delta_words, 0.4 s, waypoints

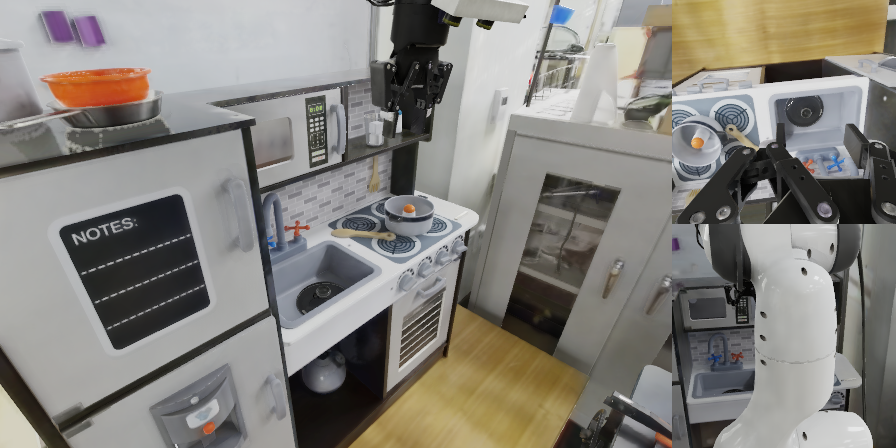R 97 137 531, -10 99 0, -80 -8 -59, 56. Camera 458, -1 49 87, 100 3 0

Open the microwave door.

R left 58 up 28 away 113 tipaway 10 ccw 5 tipleft 2 close 10
